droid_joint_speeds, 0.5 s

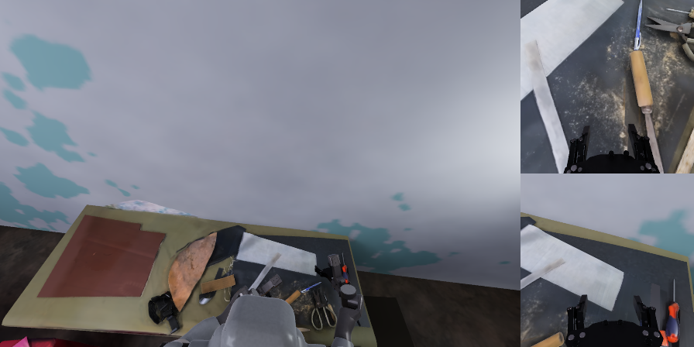R joints -9 11 22 -96 -12 29 41, 463 -345 213, 77 21 -61, 25 -97 -1, 70. L joints -10 11 53 -81 -5 45 -9, 351 -61 82, 32 -45 -83, -82 -57 -2, 59. Camera -61 2 1454, 70 1 -71, 3 -100 1

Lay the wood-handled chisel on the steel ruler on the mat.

[0.00, 0.00, 0.00, 0.00, 0.00, 0.00, 0.00, 0.00, 0.18, -0.43, 0.01, 0.18, 0.07, 0.05, 0.41, 0.22]
